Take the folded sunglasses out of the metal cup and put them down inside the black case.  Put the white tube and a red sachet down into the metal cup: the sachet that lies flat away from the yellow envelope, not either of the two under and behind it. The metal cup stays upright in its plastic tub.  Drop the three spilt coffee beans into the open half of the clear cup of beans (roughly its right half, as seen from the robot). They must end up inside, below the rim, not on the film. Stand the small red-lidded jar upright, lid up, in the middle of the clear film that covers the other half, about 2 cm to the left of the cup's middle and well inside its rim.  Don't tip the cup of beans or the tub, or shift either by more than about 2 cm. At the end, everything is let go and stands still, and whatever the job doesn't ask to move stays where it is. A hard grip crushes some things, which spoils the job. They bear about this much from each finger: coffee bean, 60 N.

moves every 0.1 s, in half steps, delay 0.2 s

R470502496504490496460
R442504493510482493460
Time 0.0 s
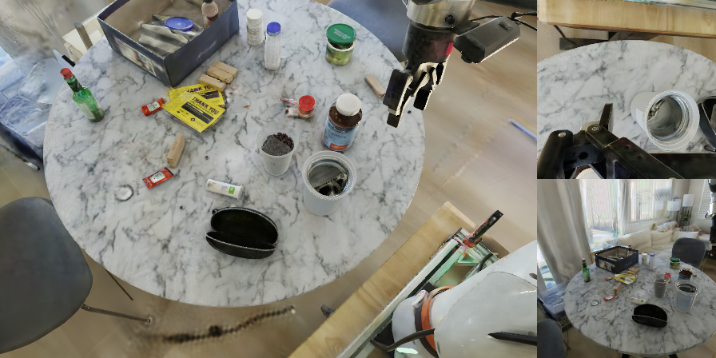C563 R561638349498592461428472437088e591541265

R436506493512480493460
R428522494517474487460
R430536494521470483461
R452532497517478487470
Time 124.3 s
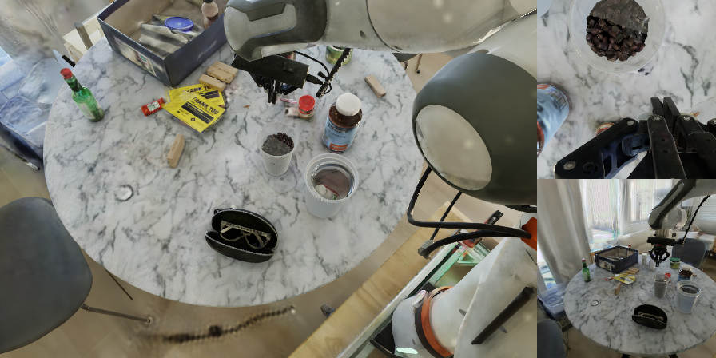C563 R502671387493599491406497534008e553551297

R533504450
R526508459506500500492
R518512463508500498492
R510514468508500498492
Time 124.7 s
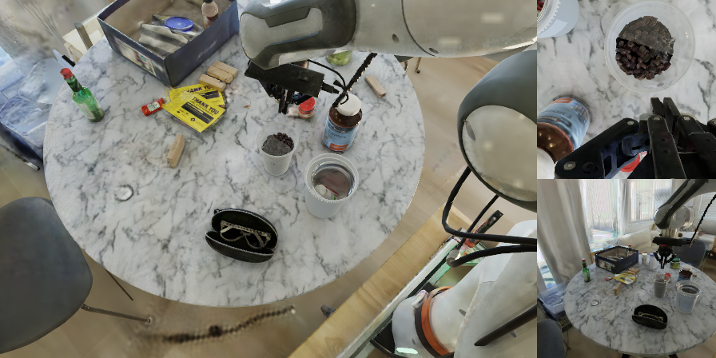C563 R508670380493599488406497534008e559548293

R504516470508500498492
R501514480508500498492
R499516486508502498492
R496516492510502499492
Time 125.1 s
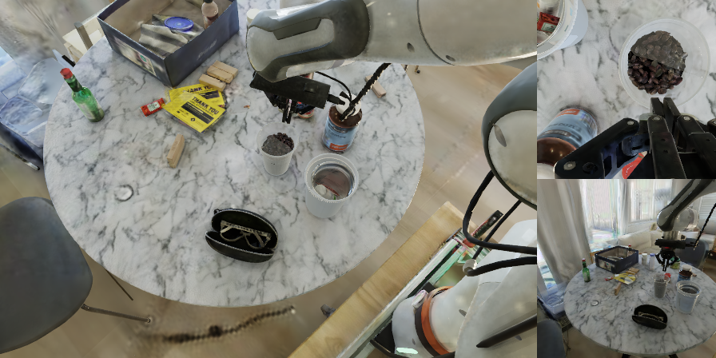C563 R509672375493599488406497533008e562547291

R494518494510502499492
R494520494508502498492
R492520496508504498492
R494514500508504498492
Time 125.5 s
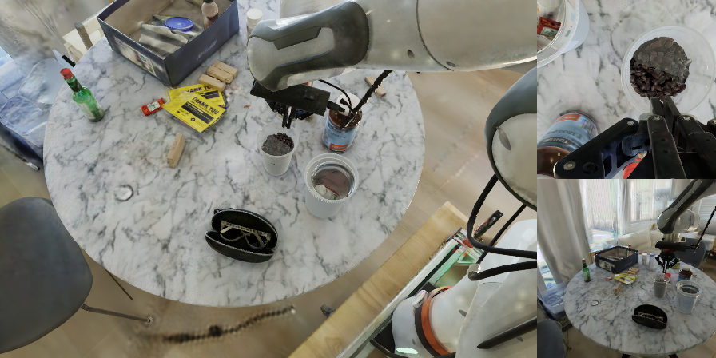C563 R509674373493599488405497532008e562546290

R494512502508504498492
R494510504506504498492
R494508504506504498492
R494508504506504498492
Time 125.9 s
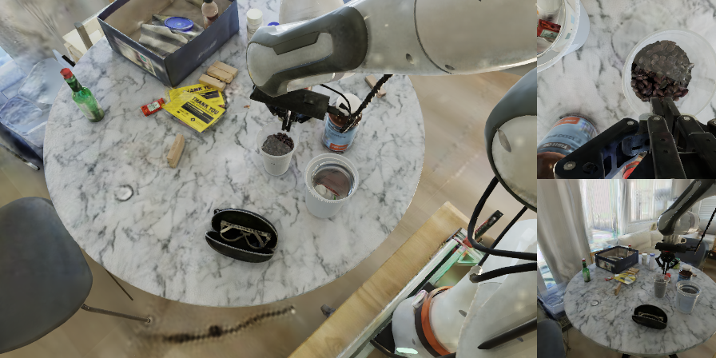C563 R509675372493599489405497532008e561546290

R494508504506504498492
R496508504506504498492
R498506502504504498492
R502504502
R502502502
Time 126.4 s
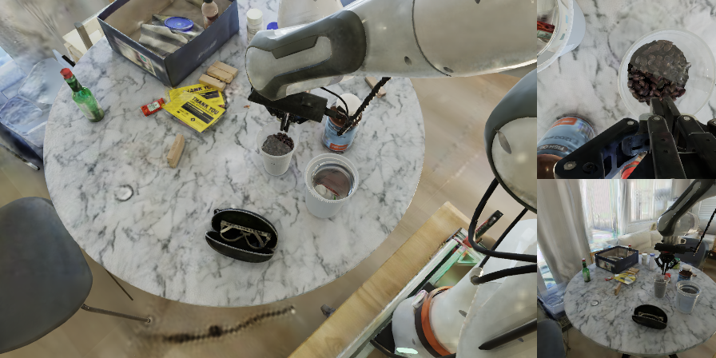C563 R508676372492599490406496533008e561546290

R502500504
hold
hold
hold
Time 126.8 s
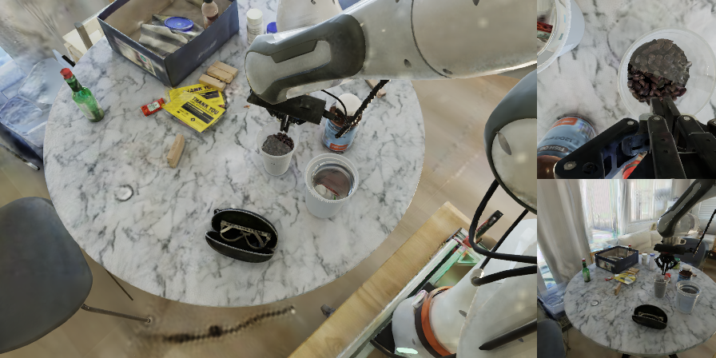C563 R508676372493599491406496534008e561546290

R500500502500500500514
R500500502500500500512
R500500502500500500512
hold
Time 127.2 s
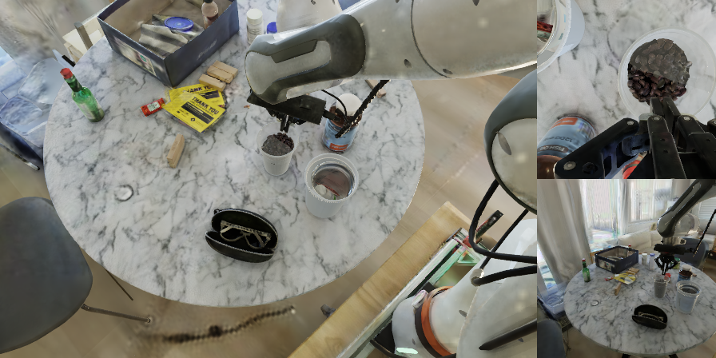C563 R508676372493599491406496534012e561546290

hold
hold
hold
hold
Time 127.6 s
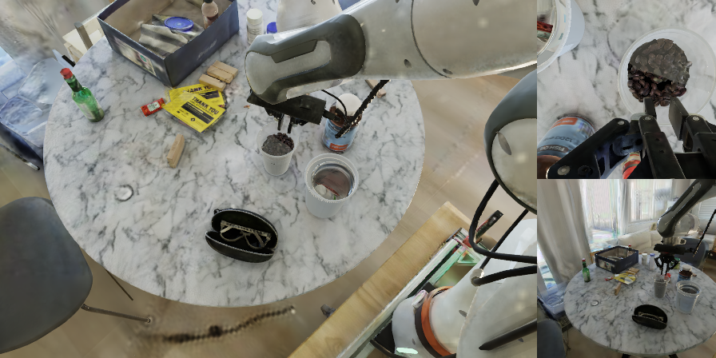C563 R508676372493599491406496534020e561546290

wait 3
R505480510
R509460519
R522452543502496498500
R535448560500492498500
R534460548498492498500
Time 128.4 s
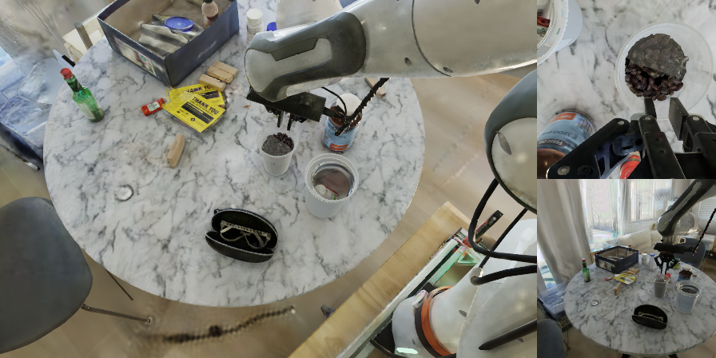C563 R508675374493600493406496533020e561546290

R539482554500486498540
R541504562500480496540
R540518568500476494540
R542532578502474492534
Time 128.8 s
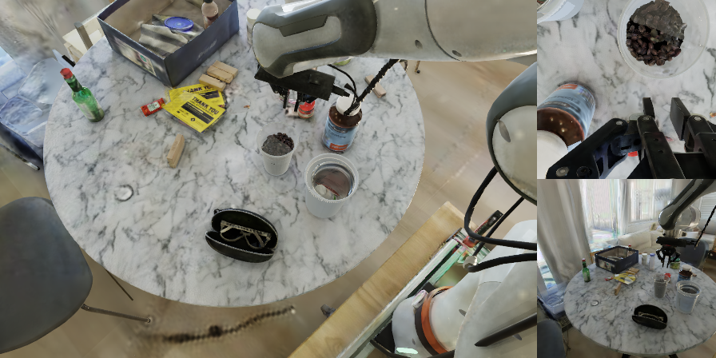C563 R512669383493600496405495531027e562547291

R540538584502474492525
R534538580502474494516
R532546582502476494507
R528548580504476496500
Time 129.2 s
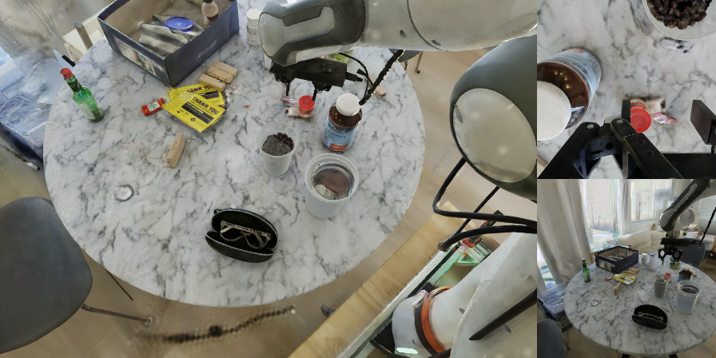C563 R519672393497600498402498522062e558550297

R519544567502480498500
R511548555502484502500
R504546542500488504500
R500544534500490504500
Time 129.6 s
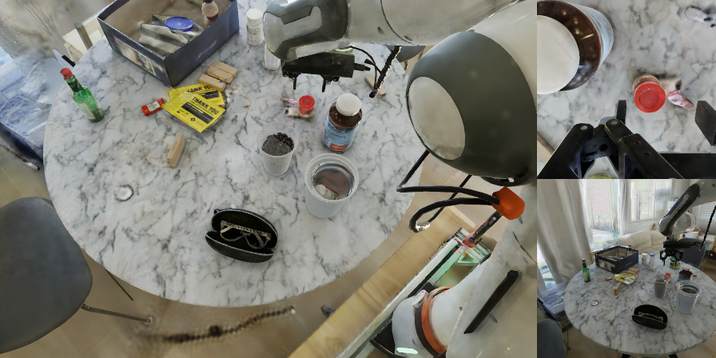C563 R524678403502600500401502513066e554554303

R497536526500492504500
R493532518500494504500
R489528511498494506500
R490526507498496506500
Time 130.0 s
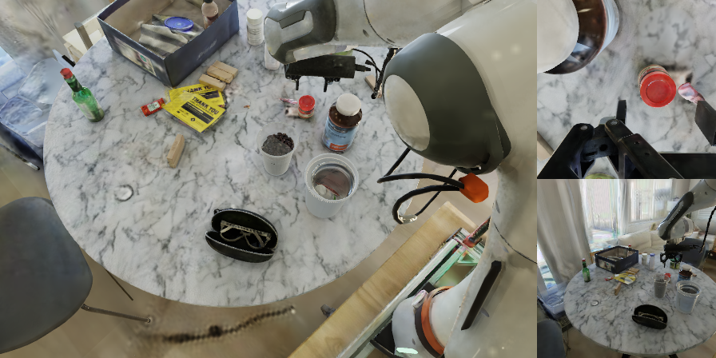C563 R526684407503600501401503510066e551558308

R490524505498496508500
R492524506500496506500
R492524506500496506500
R492522506498496506500
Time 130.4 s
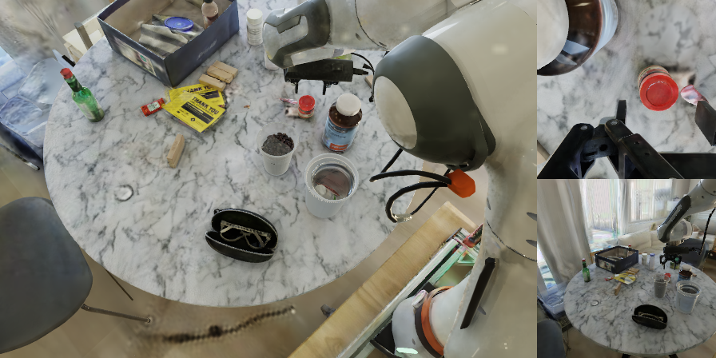C563 R526688408503600500401503510066e549560309

R492516504498496508500
R492510504498496508500
R492504506500496508500
R492502506500496506500
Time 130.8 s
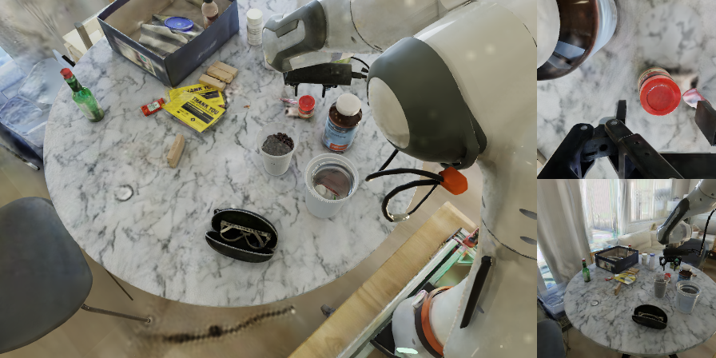C563 R526690408503600500401503509066e548561310

R490502503500496506500
R490502503498496506500
R492502502498496506500
R498502502
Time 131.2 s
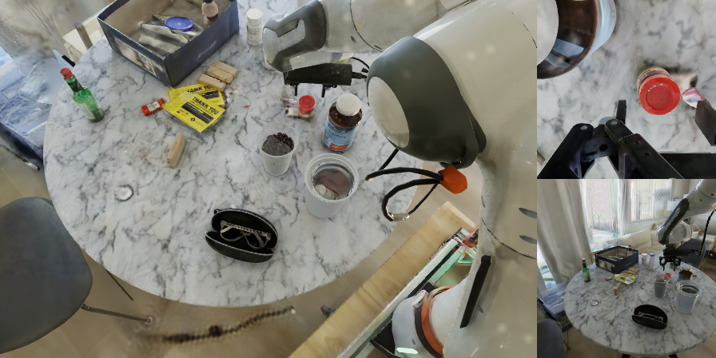C563 R525691408502600501400502509066e548561311

R500502502
hold
hold
hold
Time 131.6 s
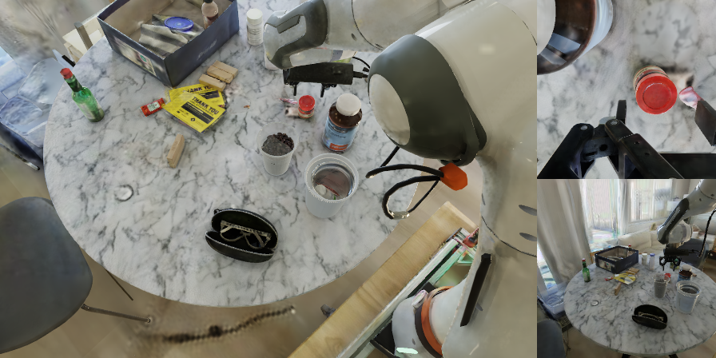C563 R525691409500600500400500507066e549561311

hold
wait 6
R500502498500486500500
R500504498500472500500
R502508498500458500500
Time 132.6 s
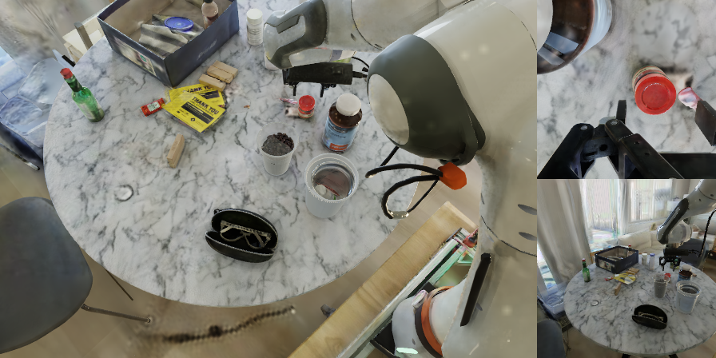C563 R524691409500600500400500507066e549562311

R502510500500452500500
R506512502502450498500
R506512502502448498500
R506512504504446498500
